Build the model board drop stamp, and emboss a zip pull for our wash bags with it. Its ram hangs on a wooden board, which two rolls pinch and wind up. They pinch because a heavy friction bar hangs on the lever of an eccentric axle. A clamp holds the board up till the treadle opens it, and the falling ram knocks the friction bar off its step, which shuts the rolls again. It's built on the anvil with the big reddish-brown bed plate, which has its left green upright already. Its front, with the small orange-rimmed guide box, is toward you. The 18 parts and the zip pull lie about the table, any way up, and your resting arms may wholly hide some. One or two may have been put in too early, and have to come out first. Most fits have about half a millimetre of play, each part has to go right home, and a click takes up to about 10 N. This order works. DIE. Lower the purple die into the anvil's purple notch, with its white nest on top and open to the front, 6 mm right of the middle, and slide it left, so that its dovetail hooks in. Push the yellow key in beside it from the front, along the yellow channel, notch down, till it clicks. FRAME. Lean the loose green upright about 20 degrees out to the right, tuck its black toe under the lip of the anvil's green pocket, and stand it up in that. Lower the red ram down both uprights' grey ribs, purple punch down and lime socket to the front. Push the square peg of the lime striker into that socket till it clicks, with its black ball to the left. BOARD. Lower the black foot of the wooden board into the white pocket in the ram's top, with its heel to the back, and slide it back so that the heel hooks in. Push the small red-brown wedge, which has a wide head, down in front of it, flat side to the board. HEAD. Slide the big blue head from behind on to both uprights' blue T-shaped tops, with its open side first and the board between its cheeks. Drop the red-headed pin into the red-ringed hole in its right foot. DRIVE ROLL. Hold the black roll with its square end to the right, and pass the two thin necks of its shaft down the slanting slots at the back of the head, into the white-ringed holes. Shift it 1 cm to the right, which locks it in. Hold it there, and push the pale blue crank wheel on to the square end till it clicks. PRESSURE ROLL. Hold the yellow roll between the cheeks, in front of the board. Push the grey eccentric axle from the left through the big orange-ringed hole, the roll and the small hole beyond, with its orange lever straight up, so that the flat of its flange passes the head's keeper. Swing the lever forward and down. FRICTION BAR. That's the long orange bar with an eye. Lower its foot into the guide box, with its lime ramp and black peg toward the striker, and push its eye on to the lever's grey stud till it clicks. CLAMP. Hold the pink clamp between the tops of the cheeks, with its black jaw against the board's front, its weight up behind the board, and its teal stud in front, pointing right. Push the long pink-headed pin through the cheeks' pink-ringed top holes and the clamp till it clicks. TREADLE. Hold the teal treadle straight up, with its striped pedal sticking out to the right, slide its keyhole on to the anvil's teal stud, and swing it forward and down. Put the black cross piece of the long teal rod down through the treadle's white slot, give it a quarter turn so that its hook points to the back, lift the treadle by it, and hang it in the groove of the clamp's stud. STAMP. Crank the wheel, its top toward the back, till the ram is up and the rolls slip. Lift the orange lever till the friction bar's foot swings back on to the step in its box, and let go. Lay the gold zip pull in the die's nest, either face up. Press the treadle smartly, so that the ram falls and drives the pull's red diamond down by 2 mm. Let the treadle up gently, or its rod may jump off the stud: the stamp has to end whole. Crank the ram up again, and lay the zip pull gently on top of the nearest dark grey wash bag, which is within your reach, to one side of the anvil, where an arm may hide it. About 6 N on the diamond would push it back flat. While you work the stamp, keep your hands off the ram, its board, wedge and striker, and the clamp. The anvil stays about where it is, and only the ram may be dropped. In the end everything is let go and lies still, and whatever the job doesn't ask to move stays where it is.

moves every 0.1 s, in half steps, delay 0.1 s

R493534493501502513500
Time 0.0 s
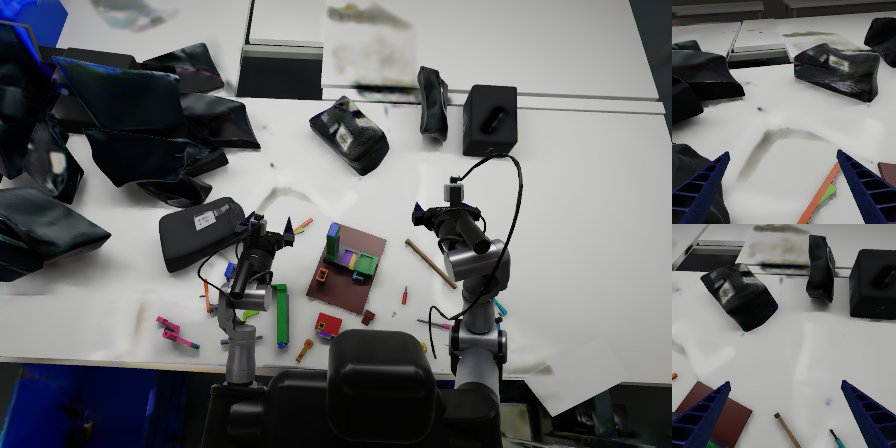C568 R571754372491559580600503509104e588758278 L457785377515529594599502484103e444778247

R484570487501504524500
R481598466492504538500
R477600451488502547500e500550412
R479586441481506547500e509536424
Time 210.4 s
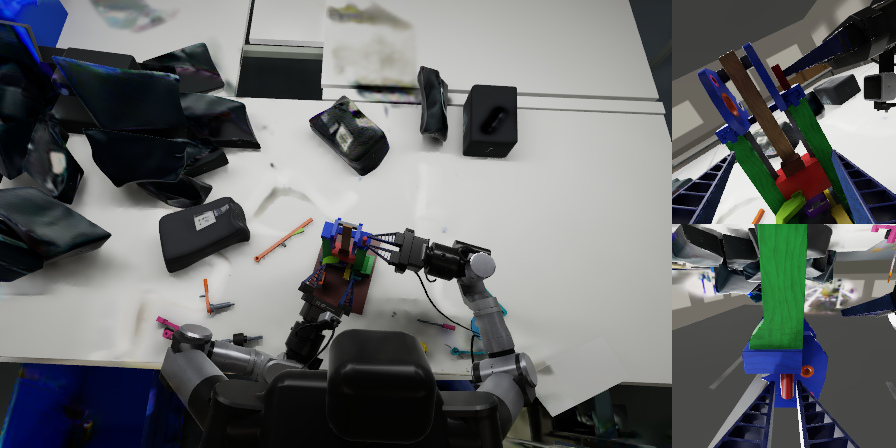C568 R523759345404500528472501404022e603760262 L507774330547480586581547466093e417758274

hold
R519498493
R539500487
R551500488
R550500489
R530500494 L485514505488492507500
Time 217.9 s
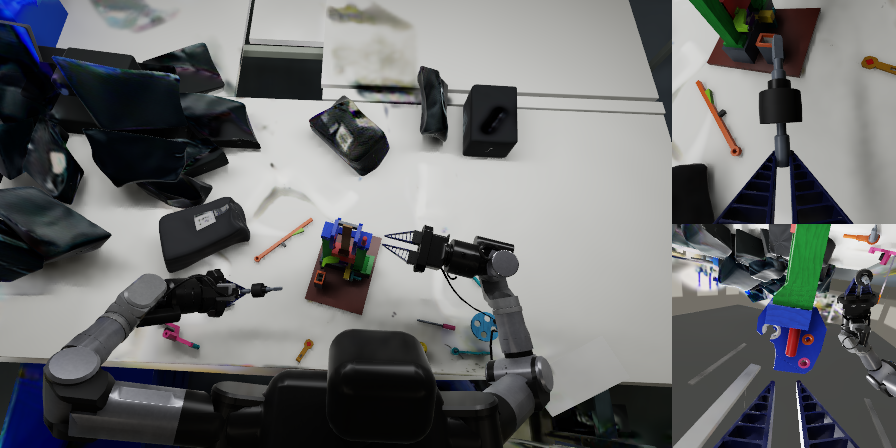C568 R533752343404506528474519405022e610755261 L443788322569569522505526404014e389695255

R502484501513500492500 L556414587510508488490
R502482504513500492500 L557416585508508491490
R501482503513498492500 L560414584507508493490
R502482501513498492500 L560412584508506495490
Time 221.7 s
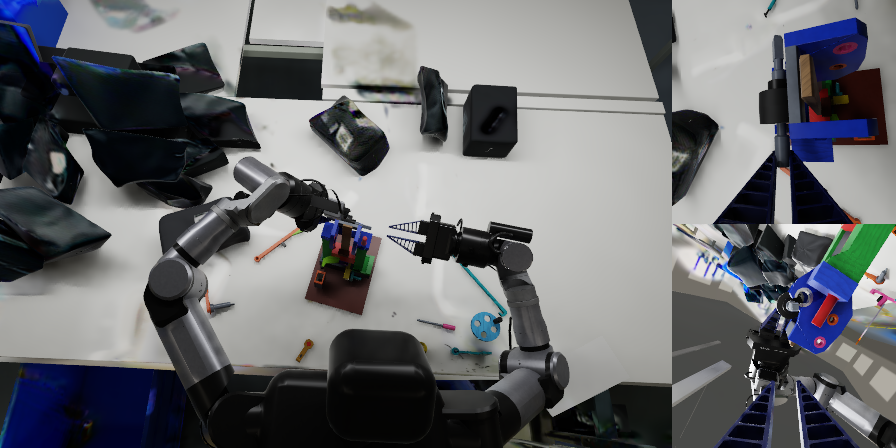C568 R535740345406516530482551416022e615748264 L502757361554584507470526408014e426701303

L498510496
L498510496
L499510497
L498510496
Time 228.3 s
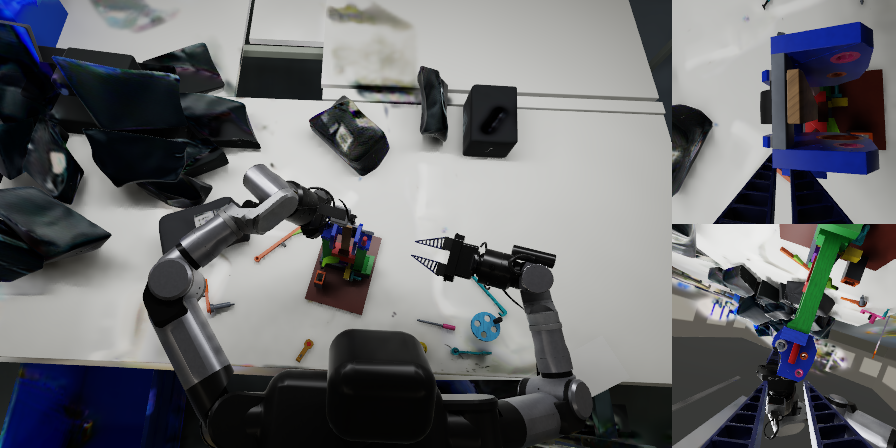C568 R556759338414532539471532410045e623744247 L504761359551585509473526407014e426701303

R592580455470528488540 L508496495
R593576449470528488535e513478418 L508496495
R595572445470530488519e508478422 L508496495
R593564441473532487506 L508496495
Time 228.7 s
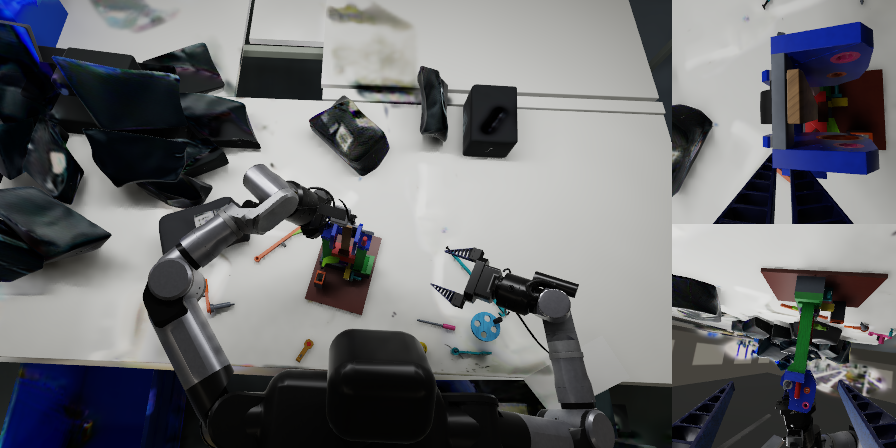C568 R575775329426548547455515412099e627739232 L504761359551585509473526407014e426701303

R590560439473532487500 L508496495
R585554436474532488500 L508496495
R586550434475532486500 L508496495
R589546426474534485500 L508496495
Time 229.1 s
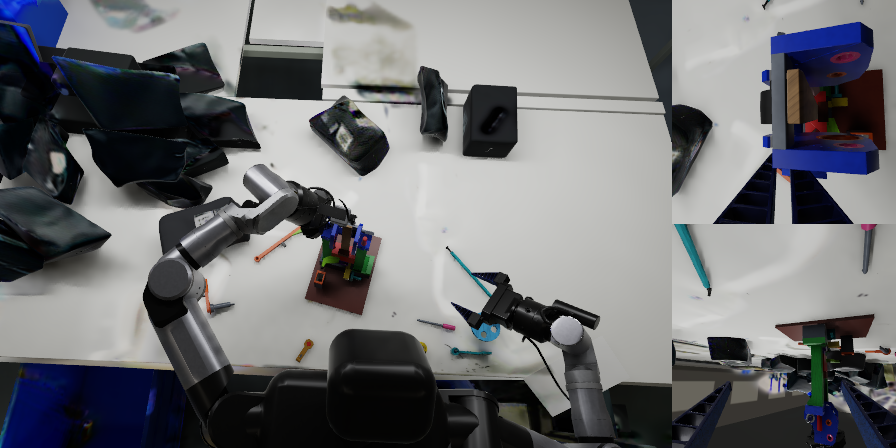C568 R593787317443564552436504423103e628731216 L504761359551585509473526407014e426701303

R592542421473538483500 L508496495
R587536418474538481500 L508496495
R580530418476536482500e477454437 L508496495
R560528429480530487500e477468451 L508496495
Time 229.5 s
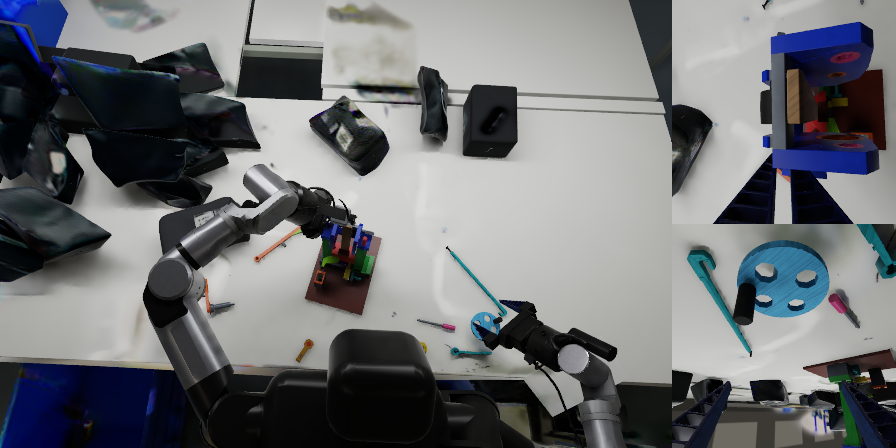C568 R612795302466579551418501443103e625720203 L504761359551585509473526407014e426701303

R544526440485524490500 L508496495
R521522457488516492500 L508496495
R506520468491510496500 L508496495
R498512484 L508496495
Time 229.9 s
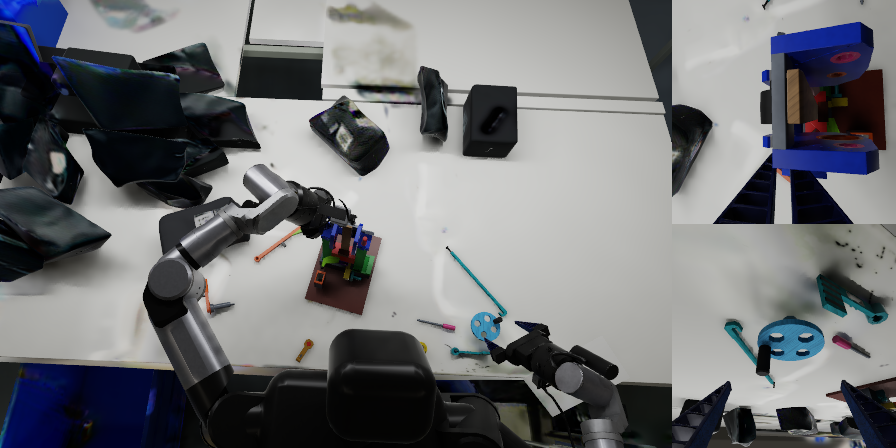C568 R620800292479586546410502456103e622715197 L504761359551585509473526407014e426701303

R500506493 L508496495
L508496495
L508496495
L508496495
L508496495
L508496495
L508496495
L508496495
L508496495
R493506503 L508496495
R490514505499502502500 L508496495
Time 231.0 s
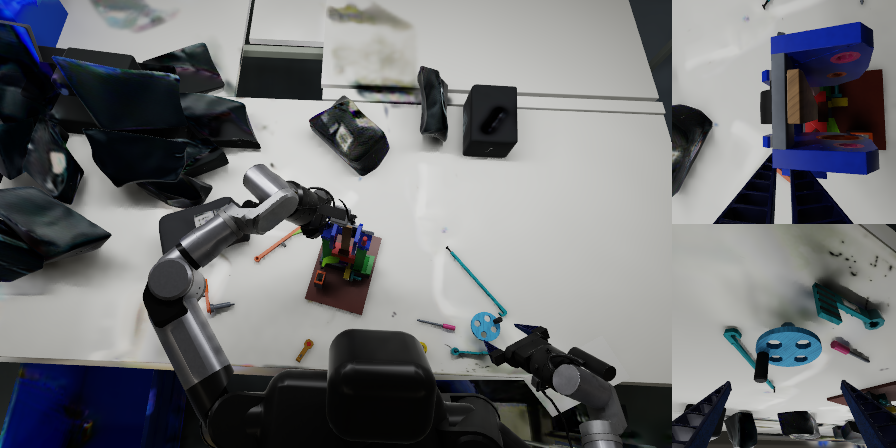C568 R619801290480587545410501457103e622715197 L504761359551585509473526407014e426701303

R485530516 L508496495
R485540526 L508496495
R490534522 L508496495
R494528517 L508496495
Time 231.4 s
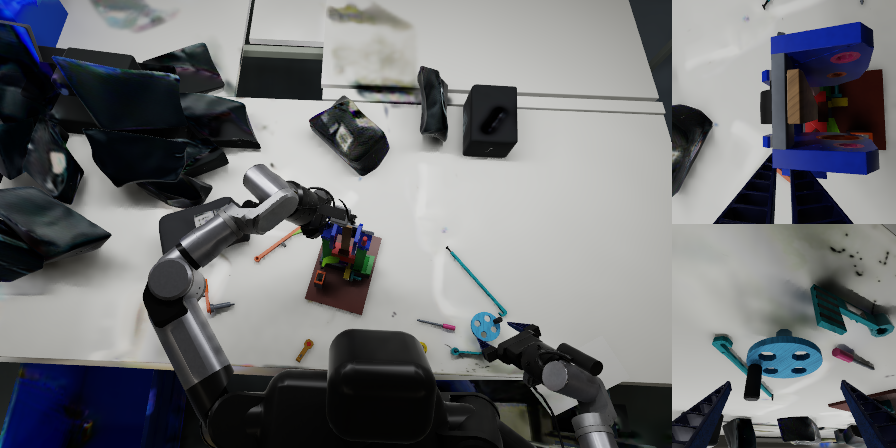C568 R617808293479587545409500458103e624717200 L504761359551585509473526407014e426701303

R495526516 L508496495
R495522516 L508496495
R497518512 L508496495
R498514511e498520506 L508496495
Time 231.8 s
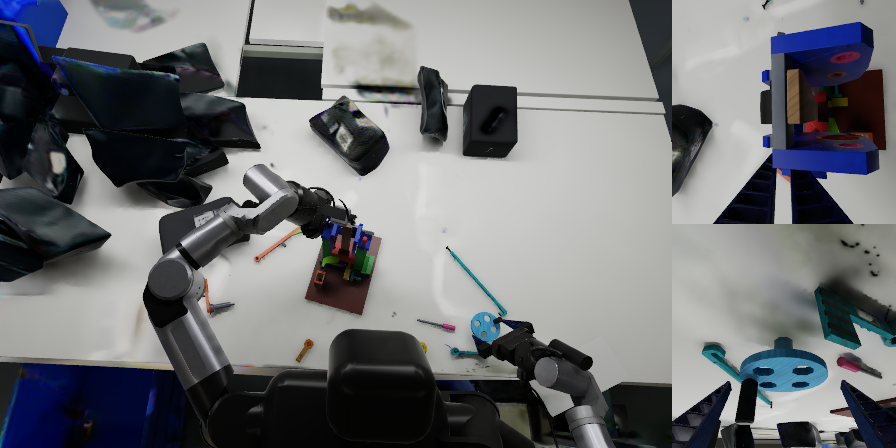C568 R616813296479587545409500458103e626720203 L504761359551585509473526407014e426701303

R498512511 L508496495
R497508508 L508496495
R498508506 L508496495
R499510509 L508496495
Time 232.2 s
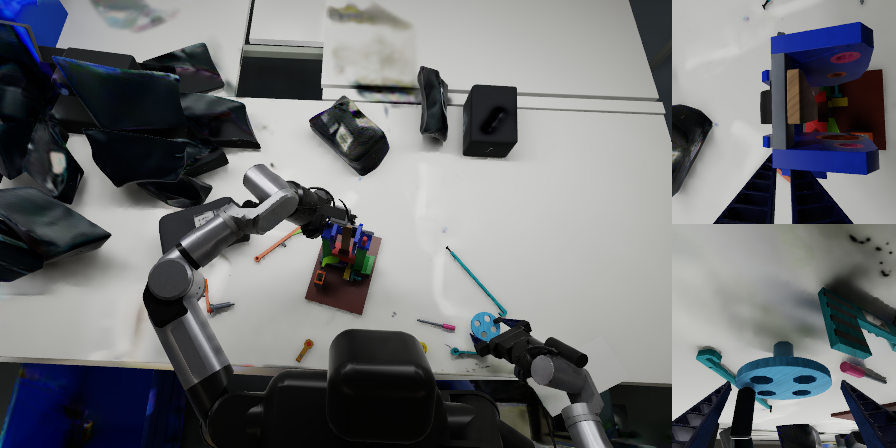C568 R615815297479587545409500458103e626722204 L504761359551585509473526407014e426701303

R498510511 L508496495
R500504507502502501460 L508496495
R502500504500502500460 L508496495
R501498503501500498460 L508496495
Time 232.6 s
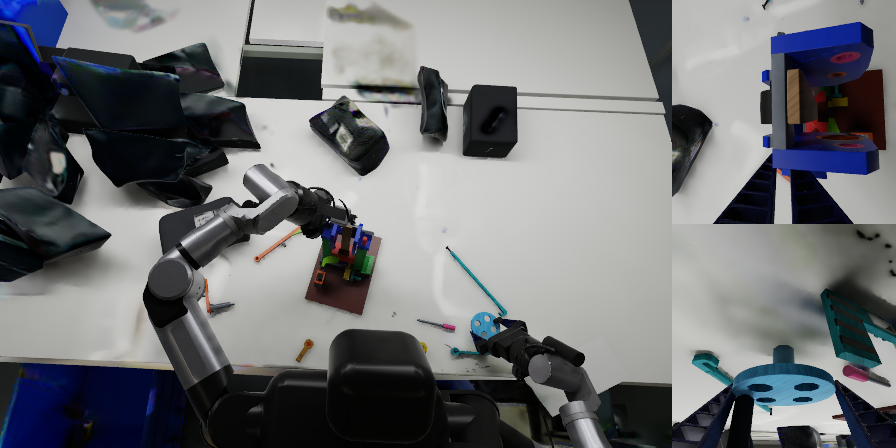C568 R615817298479587545409500458088e626724205 L504761359551585509473526407014e426701303

R501498503501500498460 L508496495
R498498503502500501460 L508496495
R499498502502500501460 L508496495
L508496495
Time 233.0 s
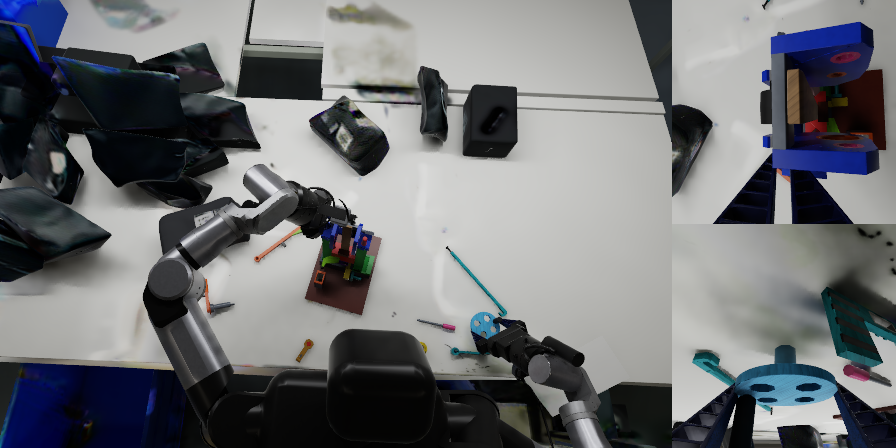C568 R615817298479587545409500458086e626724205 L504761359551585509473526407014e426701303

L508496495
L508496495
L508496495
L508496495
L508496495
L508496495
L508496495
R500488500 L508496495
R500476500 L508496495
R476464511502500511490 L508496495
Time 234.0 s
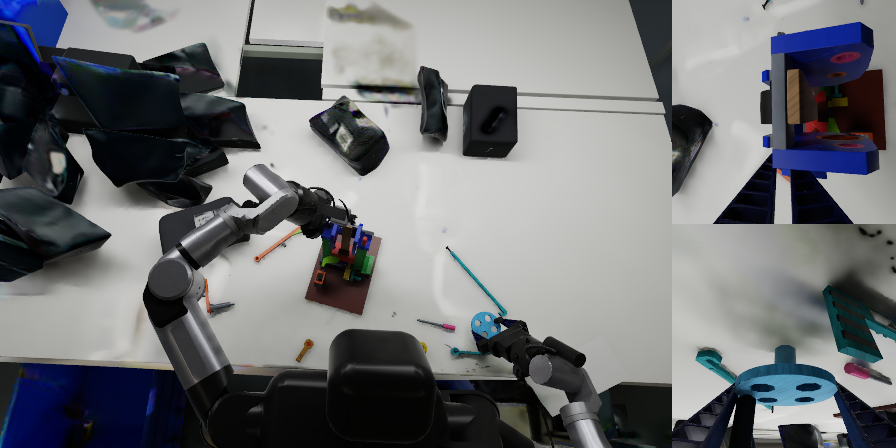C568 R615815298480587546409501459086e626723205 L504761359551585509473526407014e426701303

R456462519503502521490 L508496495
R430456531507504533490 L508496495
R411450542512506544490 L508496495
R411448545512506544490e481558500 L508496495
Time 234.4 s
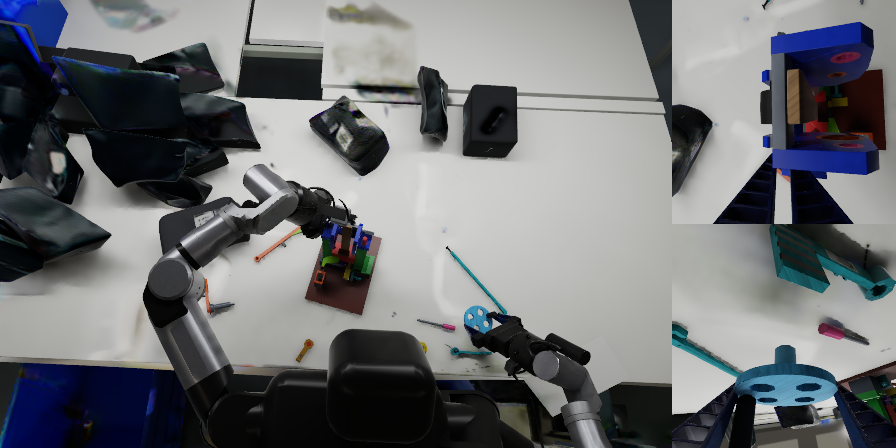C568 R604807302465580550409485461086e625725204 L504761359551585509473526407014e426701303

R419450540510504543490 L508496495
R422452547513504542490 L508496495
R424460551514504540490 L508496495
R419458555514504545490 L508496495
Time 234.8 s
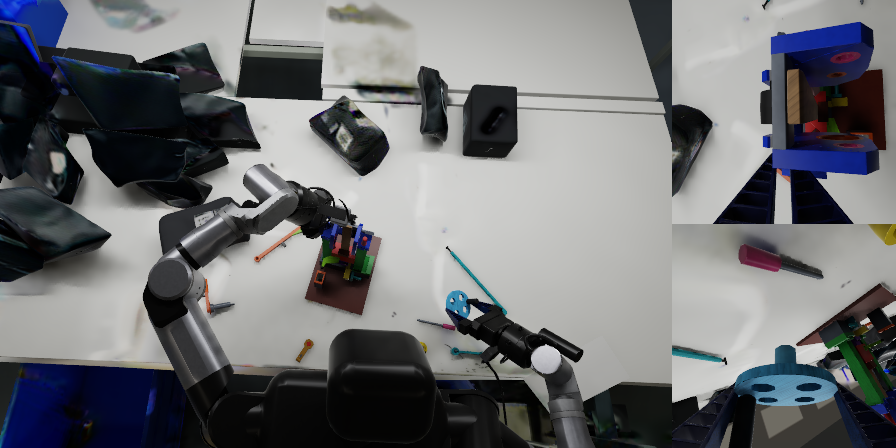C568 R588796312446561558416461462086e620737205 L504761359551585509473526407014e426701303

R417452558514502548490 L508496495
R417448561514502548490 L508496495
R417446561513502546490 L508496495
R416442560512500548490 L508496495
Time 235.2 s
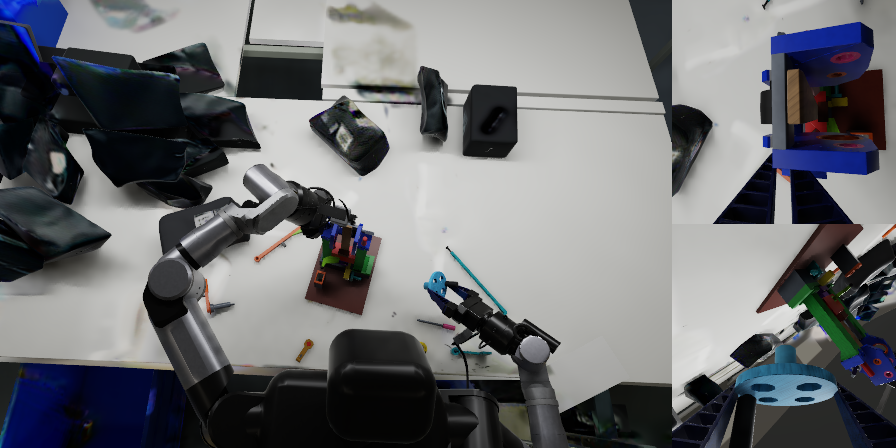C568 R572786324431534564432439459086e614752211 L504761359551585509473526407014e426701303

R417440561512500551490 L508496495
R419436562511500550490 L508496495
R417434561511500550490 L508496495
R419430562509498549490 L508496495
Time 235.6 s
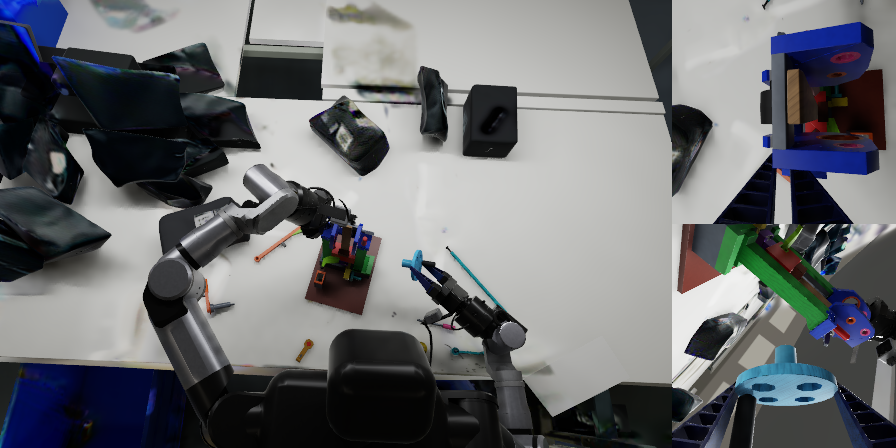C568 R556773336426502567456423454086e603765221 L504761359551585509473526407014e426701303

R420432560508498546490 L508496495
R442446546506498535490 L508496495
R457464529504498524490 L508496495
R476480518501500513490 L508496495
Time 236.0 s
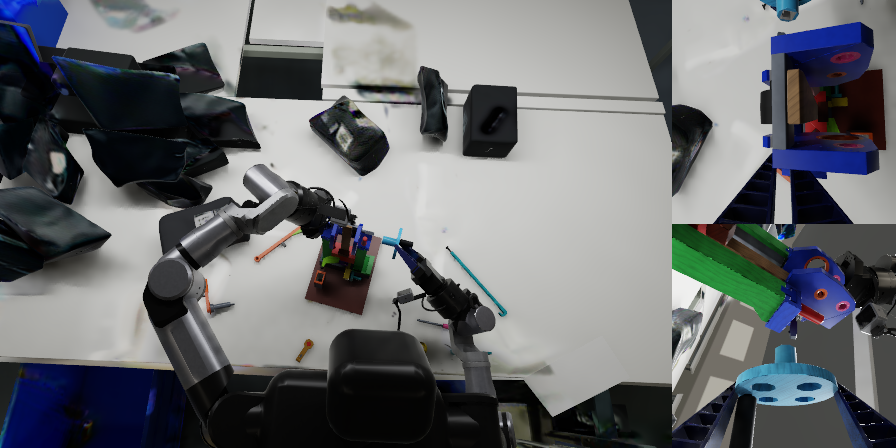C568 R542761346428478566480416450086e591773231 L504761359551585509473526407014e426701303

R482486510500498507490 L508496495
R492492505 L508496495
R494496501 L508496495
L508496495
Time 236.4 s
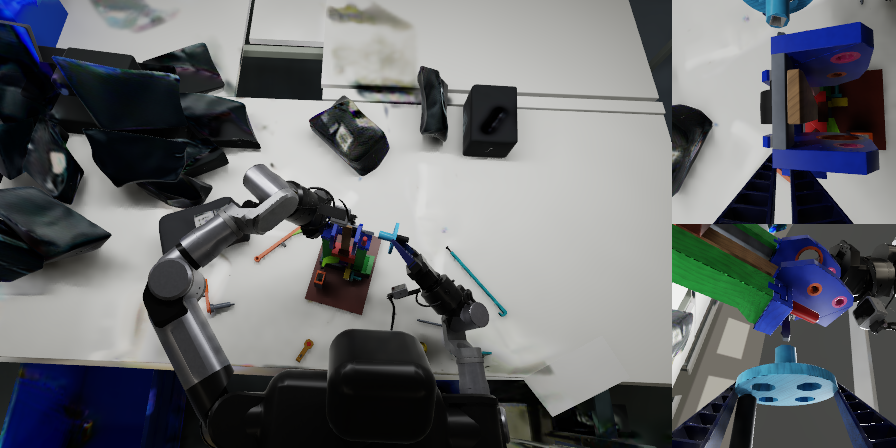C568 R540759348429474566484415449086e589774234 L504761359551586509473526407014e426701303

L508496495
L508496495
L508496495
L508496495
L508496495
L508496495
L508496495
R494500501 L508496495
R490502501501500503490 L508496495
R487504501 L508496495
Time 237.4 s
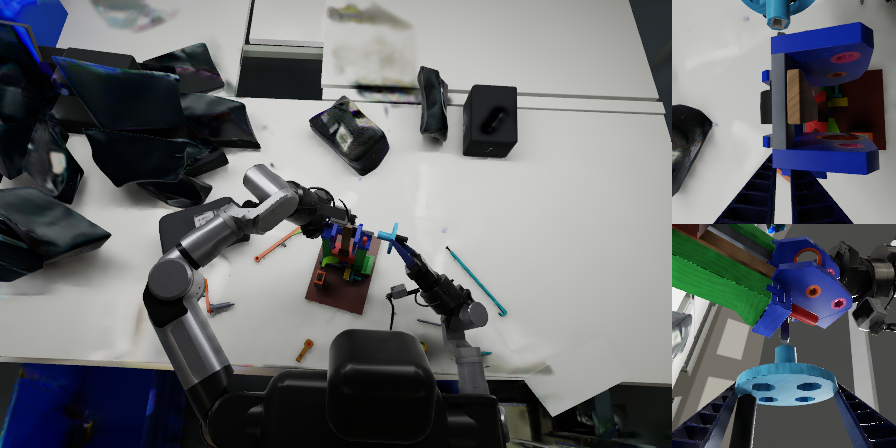C568 R539759348429474565485415449086e588774234 L504761359551586509473526407014e426701303

R490504501 L508496495
R492502502 L508496495
R493502503 L508496495
R493500503e511496505 L508496495
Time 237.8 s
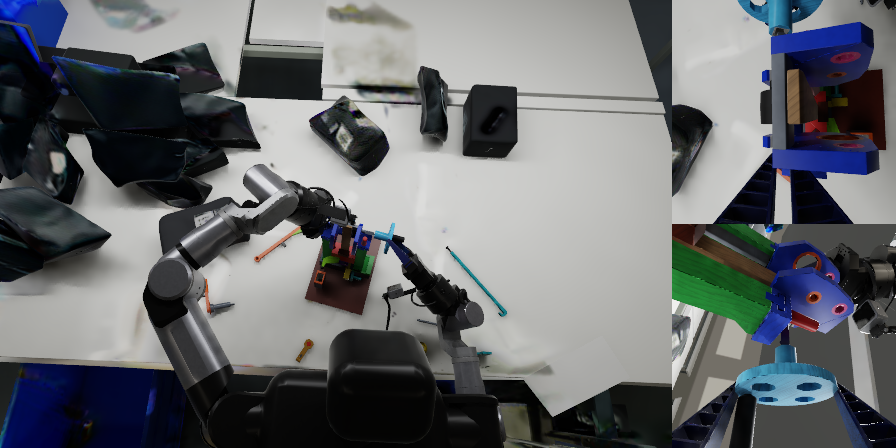C568 R537759349429473565486415449086e587775234 L504761359551586509473526407014e426701303

R493500503e513496506 L508496495
R493502503 L508496495
R493500500 L508496495
R494502501 L508496495
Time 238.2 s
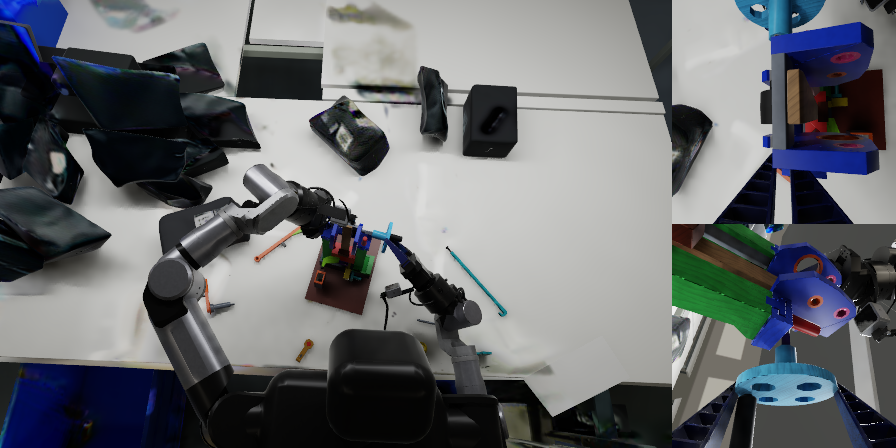C568 R536760349429473565486415449086e588774235 L504761359551586509474526407014e426701303

R494500501 L508496495
L508496495
L508496495
L508496495
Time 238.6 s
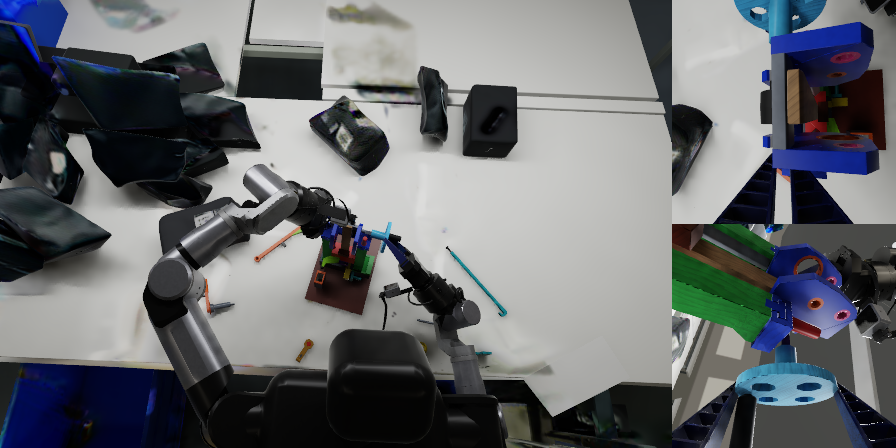C568 R535760349429473565486415449086e588774235 L504761359551586509474526407014e426701303

L508496495
L508496495
L508496495
L508496495
L508496495
L508496495
R499500502 L508496495
R498500503 L508496495
R493502503 L508496495
R490502501 L508496495
R488500500 L508496495
R487496501 L509496494
R486498503 L509496494
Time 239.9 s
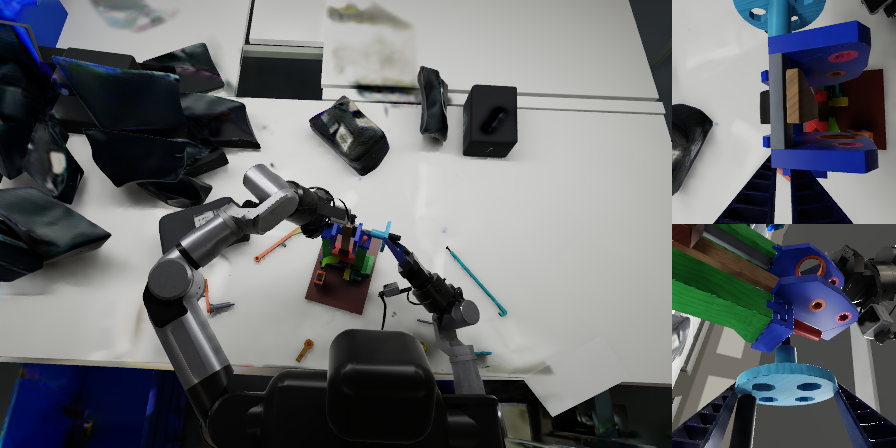C568 R534760350430473566485415449086e587775235 L504761359551586509474526407014e426701303

R491500503 L509496494
R492502502e507498507 L508496495
R491502499e508498505 L508496495
R490500501 L508498495
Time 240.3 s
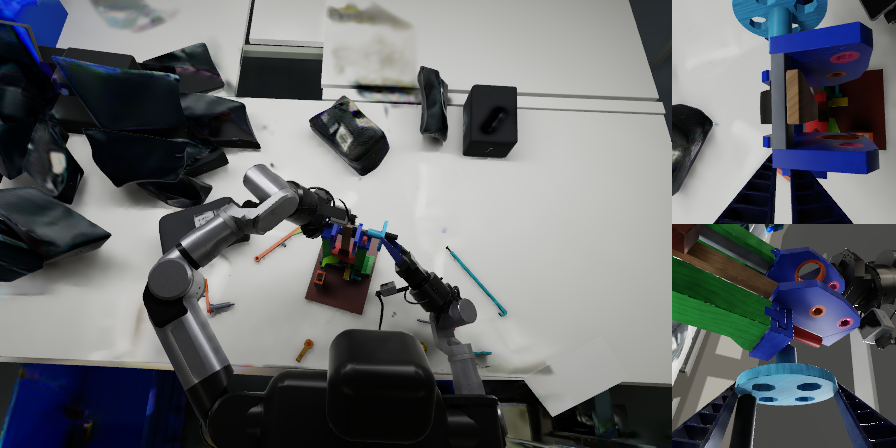C568 R533759350429473565485415449086e588774236 L504761359551586509474526407014e426701303

R490498501 L508498495
R491500503 L508496495
R492502505 L508496495
R492502502 L508498495
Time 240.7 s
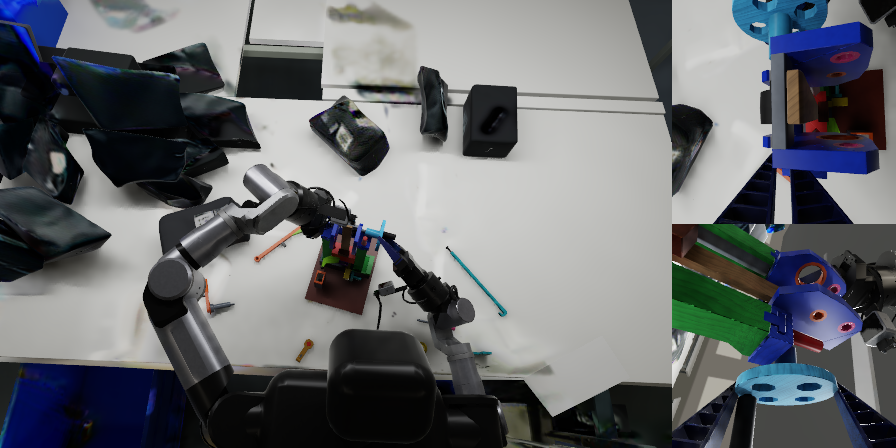C568 R531759350429473565485415449086e588774236 L504761359551586509474526407014e426701303

R491502499 L508498495
R490500501 L508496495
R492498502 L508496495
R491500503 L508498495
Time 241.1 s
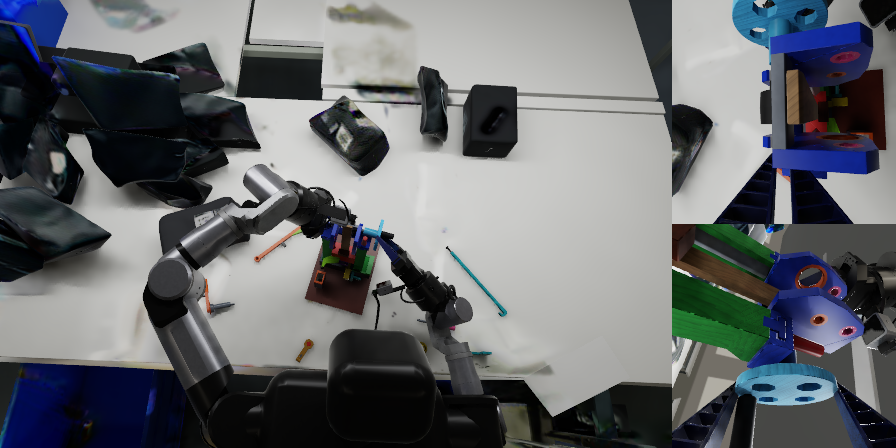C568 R530759351429473566485415449086e587775237 L504761359551586509474526407014e426701303

R492502505 L508498495
R491502503e506498509 L508496495
R493502500e508496505 L508496495
R493502500 L508498495
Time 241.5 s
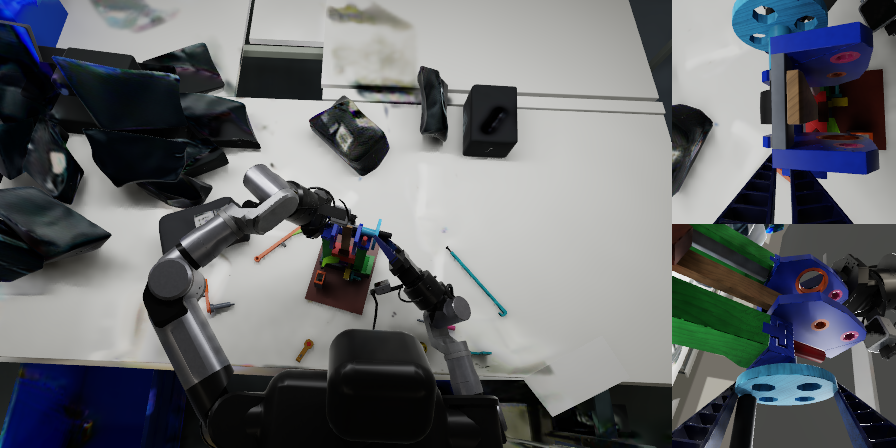C568 R529759351429473565485415449086e587775238 L504761359551586509474526407014e426701303

R494500501 L508498495
R496500499 L508496495
R496500499 L508496495
R496500499 L508496495
R496500499 L508496495
R496500499 L508496495
R496500499 L508496495
R496500499 L508496495
R496500499 L508496495
R498500499 L506496494
R501500498 L505496496
R500500500500500500514 L505496496500502500514
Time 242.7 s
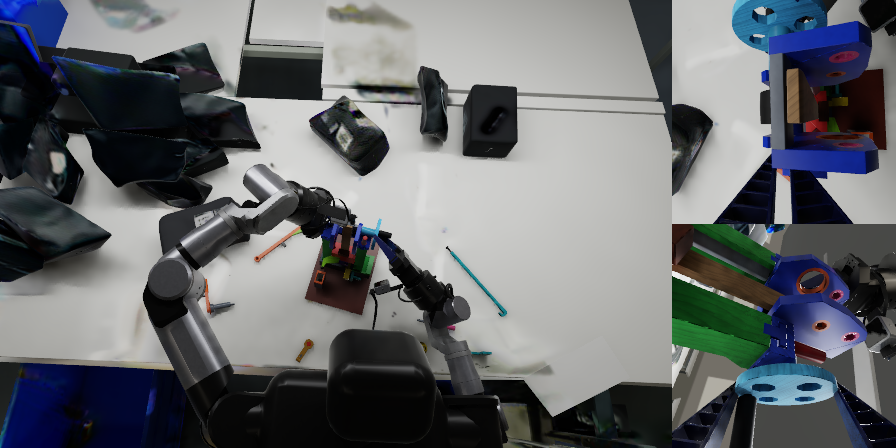C568 R529759351429473566485415449086e588774238 L504761359551586509473526407014e426701303

R500500500500500500512 L505496496500500500506
R500500500500500500510 L504498498
L502500497
hold
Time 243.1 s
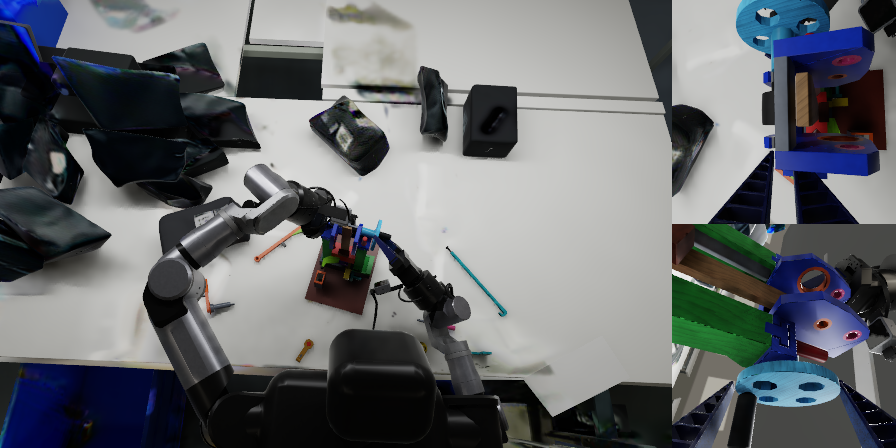C568 R529760351429473566485415449096e588774238 L504761359551586510473526407019e426700303

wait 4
R515506488 L498492496
R529512474 L493484496
R540516469 L493486496
R540516469 L497494501
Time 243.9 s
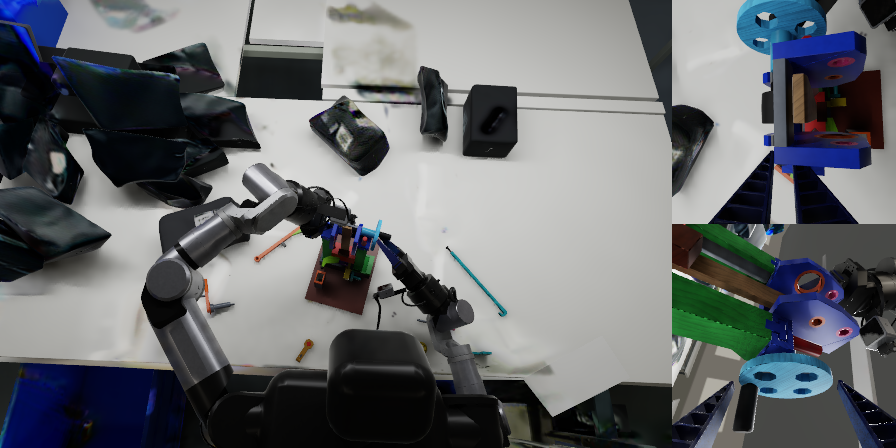C568 R532761348429473565485415449096e589774235 L504759358551585509473526407019e425700302

R524510482 L485502505502502501500
R510504495 L476504504502502504500
L461510505503502507500
L453514505503506509500
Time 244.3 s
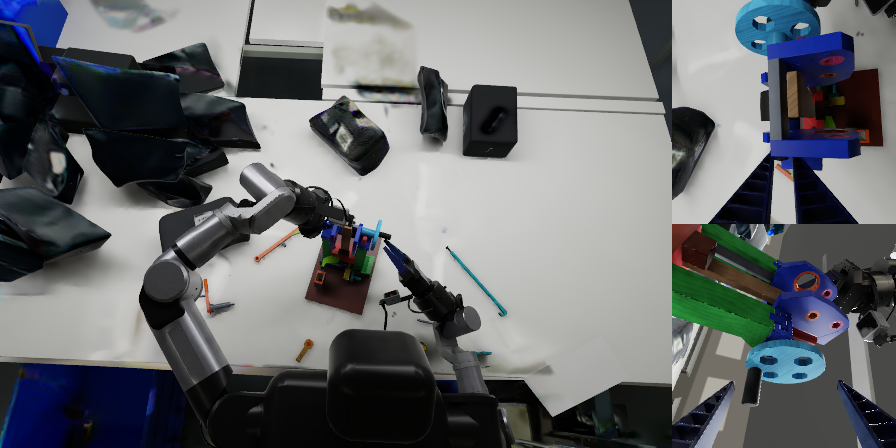C568 R535762345429473565485415449096e590773231 L502758358551585509471527408019e424700302

L448522499502506511500
L448530495502506511500
L441540488501510513500
L436546485502514516500
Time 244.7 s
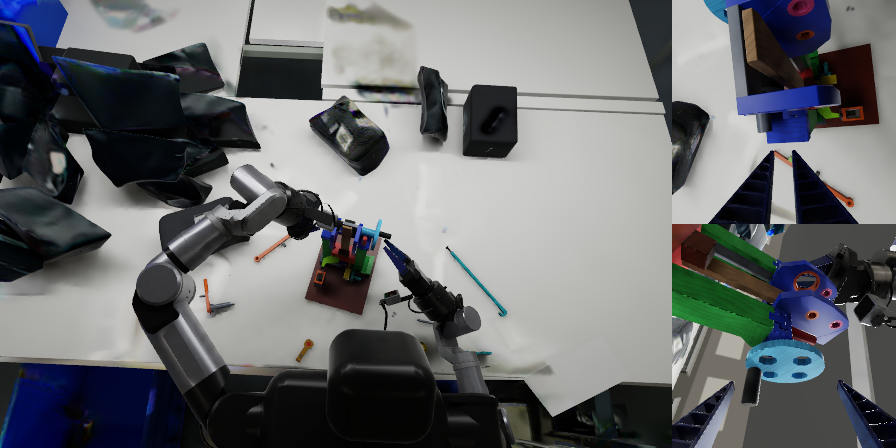C568 R535762345429473565485415449096e590773231 L494762357546588508464527411019e421700300

L420556479502518518500
L411564475501522520500
L400570473500522522500
L399570472502524523500
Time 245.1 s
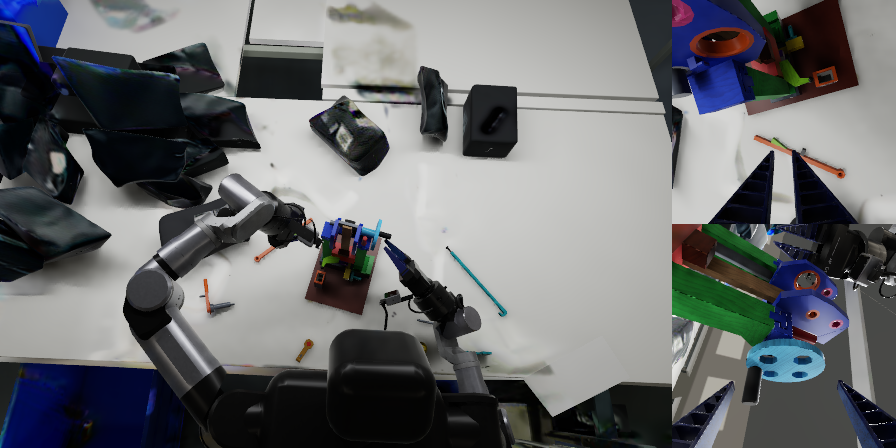C568 R536762345429473565485415449096e590773231 L479773353536593503447523418019e415702296

L394572469502524523500
L393572466499526523500
L390570467499526523500e473500475
L390568467500526522500e473500475
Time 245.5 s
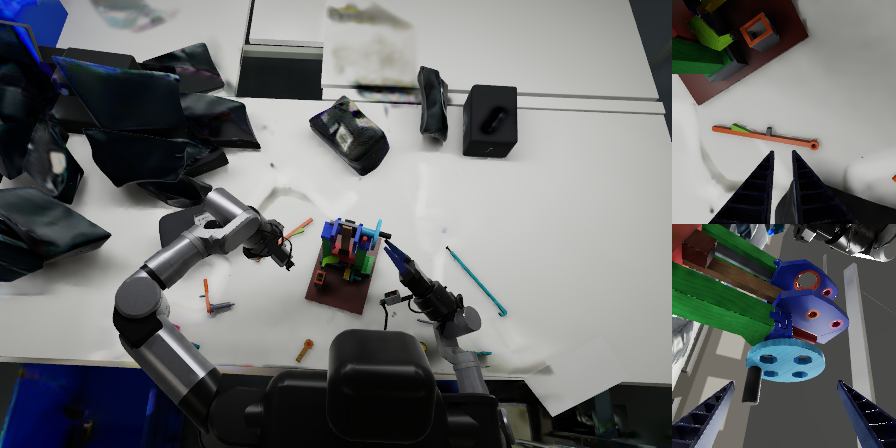C568 R536762345429473565485415449096e590773231 L459787346522597499429515431019e409704292

L387566465500528522500
L391564462499528523500
L389562461497528522500
L389558461497528519500
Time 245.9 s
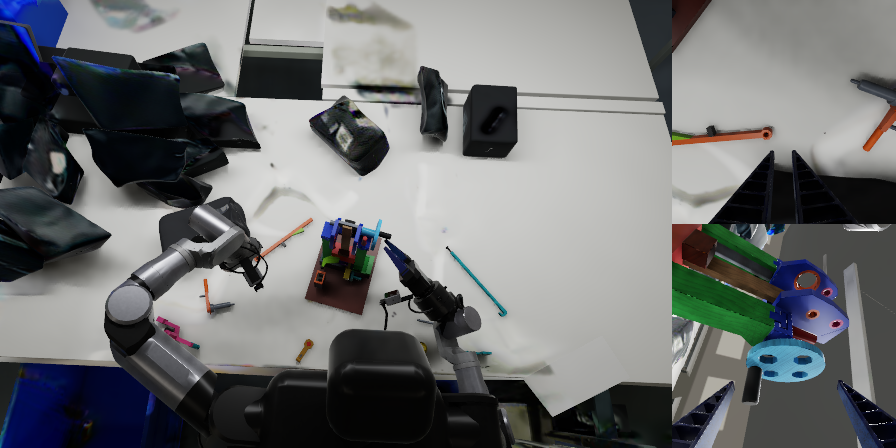C568 R536762345429473565485415449096e590773231 L438799339507600496415504448019e404704287

L383556460497528522500
L385556456497528522500
L402548460496526517500
L413538465496522514500
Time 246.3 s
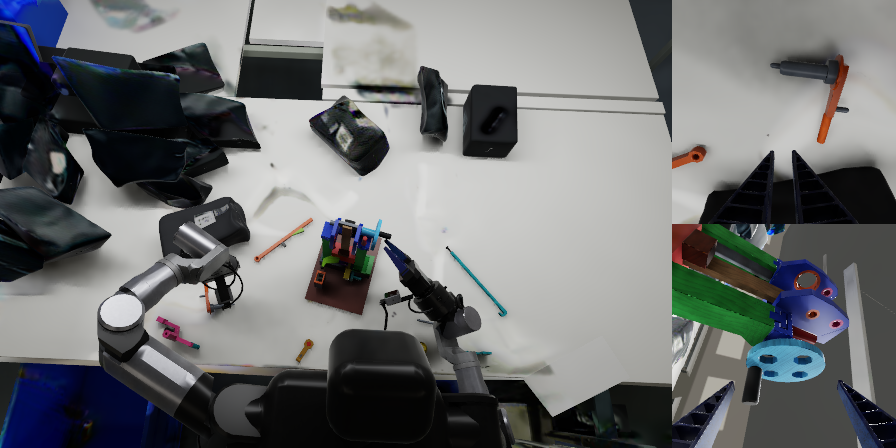C568 R536762345429473565485415449096e590773231 L417810332492600495406491468019e399706282

L436524477497514512500
L452516483499508509500
L474508493
L483504494
